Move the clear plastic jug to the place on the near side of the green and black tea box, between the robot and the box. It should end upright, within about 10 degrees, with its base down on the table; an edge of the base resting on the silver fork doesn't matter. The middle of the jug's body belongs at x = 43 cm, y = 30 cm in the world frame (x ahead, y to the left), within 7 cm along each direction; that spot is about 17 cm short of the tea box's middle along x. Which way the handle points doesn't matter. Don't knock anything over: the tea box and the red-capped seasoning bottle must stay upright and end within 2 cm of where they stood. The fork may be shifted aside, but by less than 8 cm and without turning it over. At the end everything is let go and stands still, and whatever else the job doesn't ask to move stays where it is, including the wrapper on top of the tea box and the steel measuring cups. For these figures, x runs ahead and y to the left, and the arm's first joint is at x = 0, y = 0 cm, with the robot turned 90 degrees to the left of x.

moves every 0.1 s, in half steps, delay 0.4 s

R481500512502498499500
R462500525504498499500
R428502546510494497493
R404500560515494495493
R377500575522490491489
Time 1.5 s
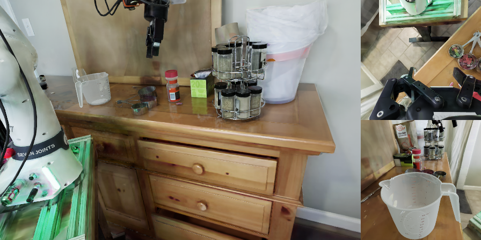C528 R474537428480594472466520592087e399436376

R360500582527488487495
R350504583533486483490
R348508582534484483495
R351514579536484482490
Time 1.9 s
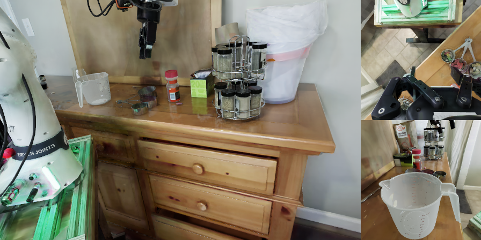C528 R463538437480595476462515591079e395437374

R355520577537484484495
R359530578533486485489
R363536577532488488494
R379544570524492490491
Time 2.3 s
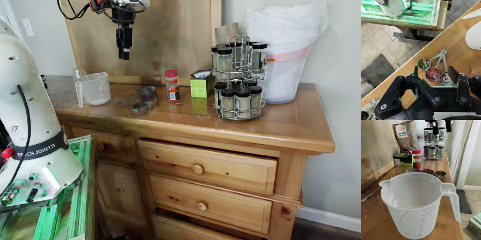C528 R440539452486598489453503588069e383438367

R394550563518496492500
R425552547511500494494
R445552538506502498500
R469538527
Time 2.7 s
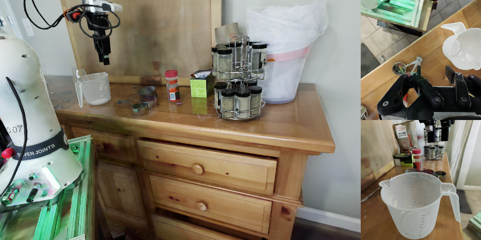C528 R418544465492600503444493583058e376441360

R483524518503504503500
R492512513503504503500
R495504510503504503500
R496500508
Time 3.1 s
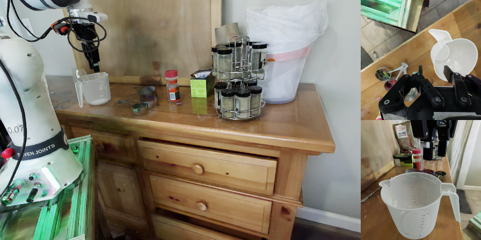C528 R408551470496600507443492581052e376441360

R496498508
R495500506
R497500505
hold
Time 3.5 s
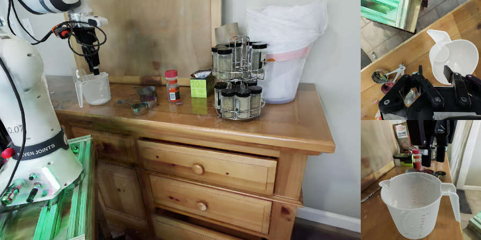C528 R408552471495600507443491582052e377440362

hold
hold
hold
hold
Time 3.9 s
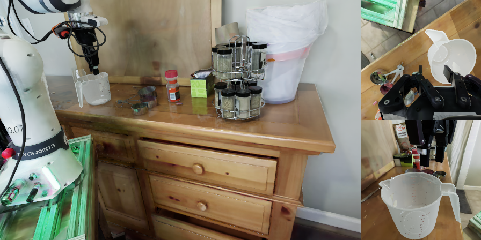C528 R407552472494599508444490582052e377440362

R502516499
R502532499500502500500
R502552499500504500495
R504566499500504500495
R504566499498502501488
R504560501498502501492
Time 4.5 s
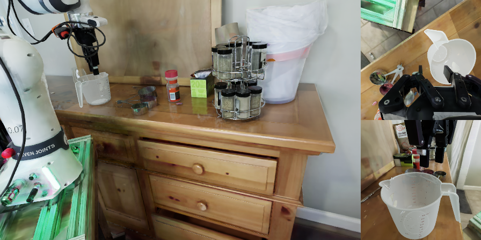C528 R407553472494599509444490582052e378440363

R503548501498502501460
R503540503498500501462
R503526501500500500464
R504516501499500498473
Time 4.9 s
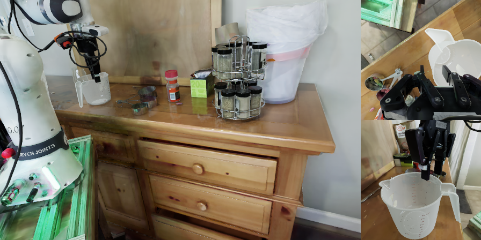C528 R407562472495599509445490583038e381439367

R506508498499500498482
R508504498499500498491
R507502496499498498495
R507500496
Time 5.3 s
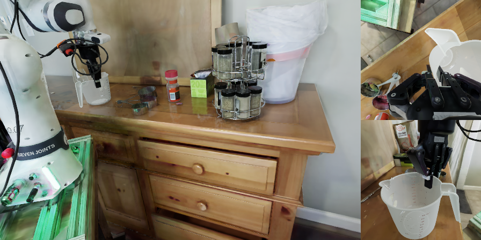C528 R406567473494599509446489584009e383438371

R514482498
R523466501
R544442507
R561420512
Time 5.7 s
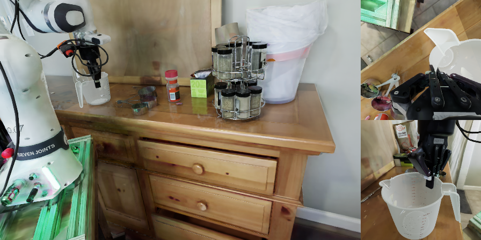C528 R406567473494599509446489584005e384438372

R572412515
R576414516496496499496
R554438510496494499496
R530460503494494500496
R511476496494494502496
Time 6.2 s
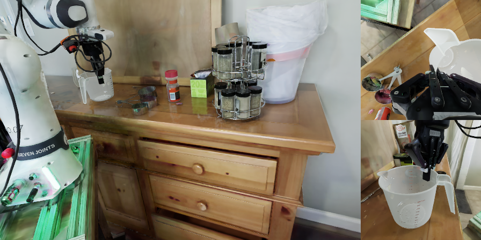C528 R413561475495599511448488584005e383438371

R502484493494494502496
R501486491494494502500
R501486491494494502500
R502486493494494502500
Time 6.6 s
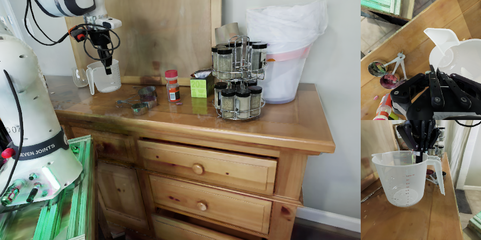C528 R420555477496599511448488585001e383438371

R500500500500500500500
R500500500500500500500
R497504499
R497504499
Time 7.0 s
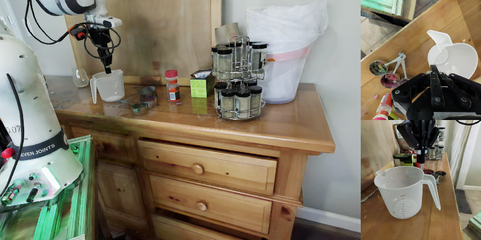C528 R420554476495599509447489584000e383438371

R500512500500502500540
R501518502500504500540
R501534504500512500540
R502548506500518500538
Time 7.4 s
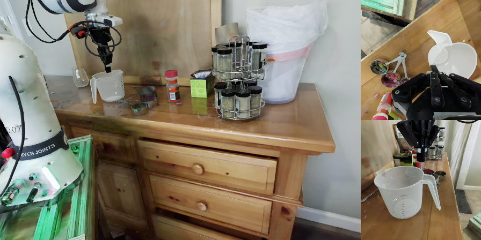C528 R420553476494599509447489584000e383438371

R502566508499520498520
R503578510501520497511
R501578510501516497464
R499570511501512497460
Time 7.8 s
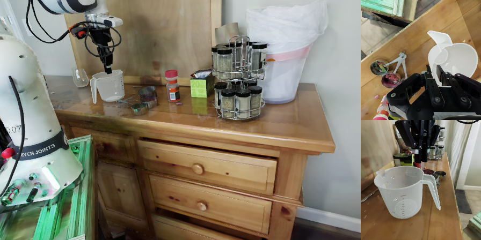C528 R420555476494599508449490585028e385438372

R501550510501508497462
R501534510504506499471
R501522508504506499480
R501516508505504496489
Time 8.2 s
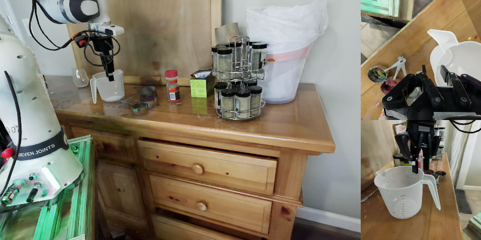C528 R420564477495600507454491588029e388437376

R499514504503504497495
R499514503503504497500
R503498503
R507484502
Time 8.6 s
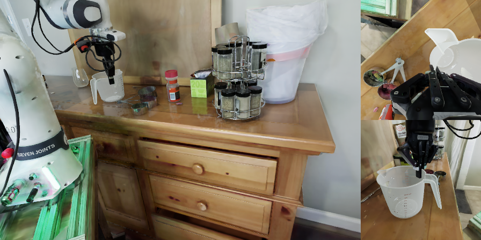C528 R420566478494600508455491589005e391437379

R521460506
R534438508
R547424510
R553420508
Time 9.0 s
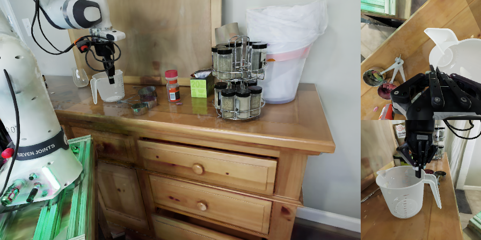C528 R421566478495600508455490589004e391437379

R539438504
R521460502
R506476498
R499484496
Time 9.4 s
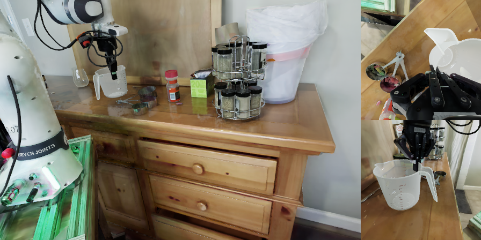C528 R426559480496599510457490590004e390437378

R499484496
R499484496
R499484498
R499488498
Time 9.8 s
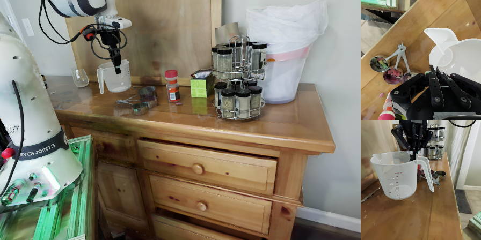C528 R429556480497599510457489590004e389437377

R499492498
hold
hold
hold
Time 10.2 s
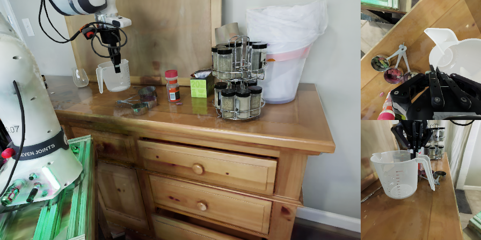C528 R429554480496600509456490589004e389437376

R498504501
R498504501
R498504501
hold
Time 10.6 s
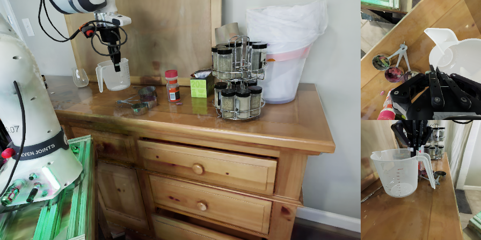C528 R429554480496600509456490589004e388437376

hold
R498504501
R498504501
R507494502501502502496
R516486503501504502496
R532474507501514502496
R545462511501524502496
R566452515499544503496
R583446516499558503496
R595450514497572503496
R603456514497580503496
R605470515497586503496
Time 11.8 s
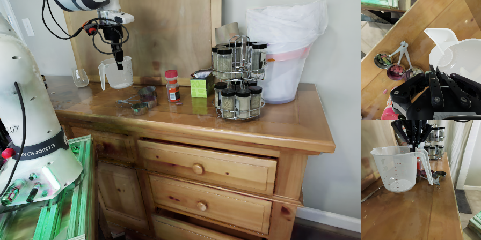C528 R435550480496599510464489593004e389437376

R608480516497590503496
R606496517497588505496
R606506517497586505496
R600526519497578505496
